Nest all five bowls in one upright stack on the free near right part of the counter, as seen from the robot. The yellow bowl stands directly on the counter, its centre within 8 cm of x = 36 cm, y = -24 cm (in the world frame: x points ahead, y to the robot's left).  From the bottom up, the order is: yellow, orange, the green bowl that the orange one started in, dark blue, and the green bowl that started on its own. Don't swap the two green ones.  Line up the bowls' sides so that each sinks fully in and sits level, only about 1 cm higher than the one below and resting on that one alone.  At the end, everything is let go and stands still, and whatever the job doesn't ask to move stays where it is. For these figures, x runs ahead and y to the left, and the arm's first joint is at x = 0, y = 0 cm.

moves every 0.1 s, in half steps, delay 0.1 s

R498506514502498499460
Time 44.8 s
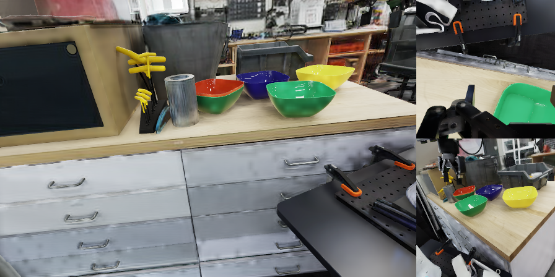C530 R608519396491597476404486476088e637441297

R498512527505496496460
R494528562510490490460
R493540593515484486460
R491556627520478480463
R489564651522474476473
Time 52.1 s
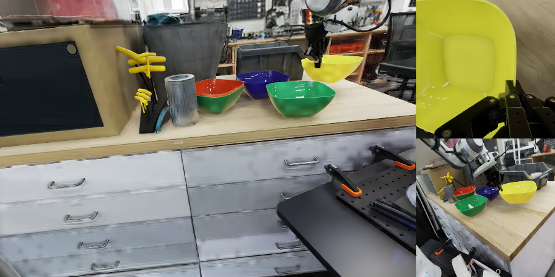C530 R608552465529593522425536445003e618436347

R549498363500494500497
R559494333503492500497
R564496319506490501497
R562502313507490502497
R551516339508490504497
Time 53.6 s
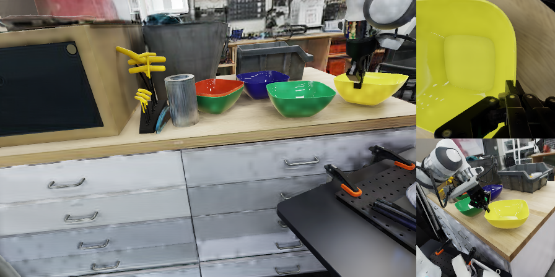C530 R623562424528594520428535439003e628434317

R497508502507500502525
R496508498506500501523
R498508497504500502513
R496506495
R498504497
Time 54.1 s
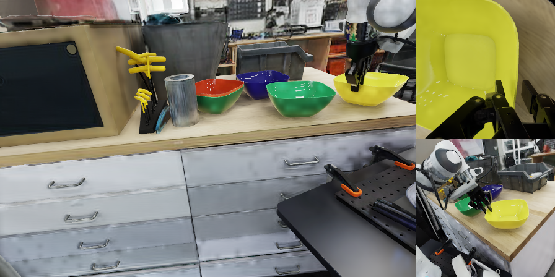C530 R623563424527593524428536441028e628434317

hold
hold
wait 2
R498484497
R492470493
R476438485500496500500
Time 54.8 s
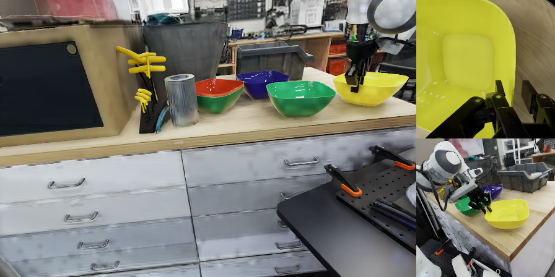C530 R622563424527593524428536441028e629435314

R462408476497494500500
R428406477496474498500
R401414482497456500500
R373444491494436499500
R356470496492422499500
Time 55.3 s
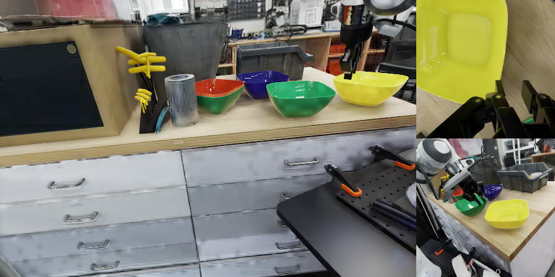C530 R609549424523592532439539431028e633437307

R347488500490414497500
R338496512492410499500
R336500519493408500500
R335504524491408502500
R335506527492406499500
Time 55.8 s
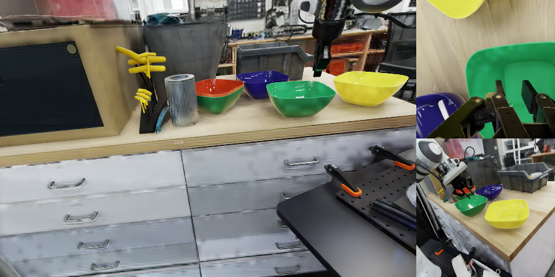C530 R583547424507592539480540410028e636437311

R335506530492406499500
R334506533493406498500
R333508534495408496500
R334508535495408496500
R332508537496408495500
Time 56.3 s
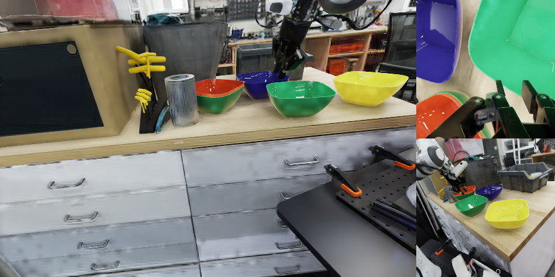C530 R550547427483593534538538416028e630434328

R345508537499414496500
R358508537500420497500
R387508533500438497500
R413506528502452496500
R446504521502470496500
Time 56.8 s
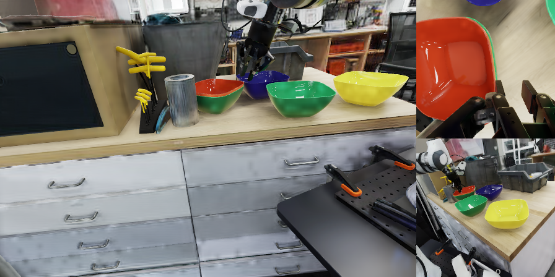C530 R527548431471593523571537440028e618434340

R467502513500480497500
R481498504497488500500
R487496502497492500500
R489496498496494501500
R488498497496494501500
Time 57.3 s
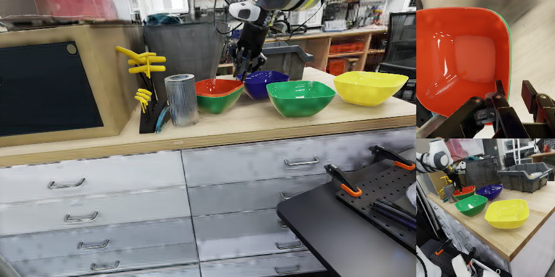C530 R524548433470593523575537445028e613435342

R489498496496494498500
R493500498
hold
hold
hold
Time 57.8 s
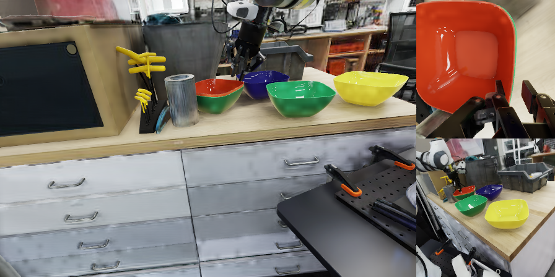C530 R522548433470593520577536447028e612435342

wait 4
R503510500
R504520502498502501500
R503540508
R501556512
R496556515
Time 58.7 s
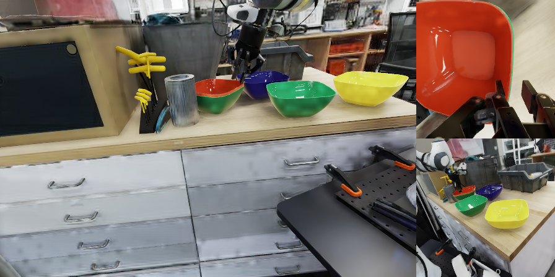C530 R523551432470594518576535445028e610435343

R492548519506502501500
R490530517508502501500
R491514514508502501500
R491504512507502502500
R492498509507502502500
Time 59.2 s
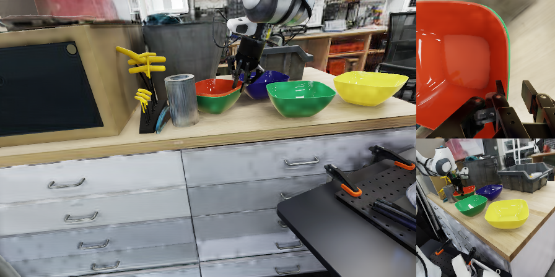C530 R523559434472594518576534445028e604437345

R493496508505502504500
R495498506505500504500
R495500504504500502473
R497502500503500500473
R499504498503500500475
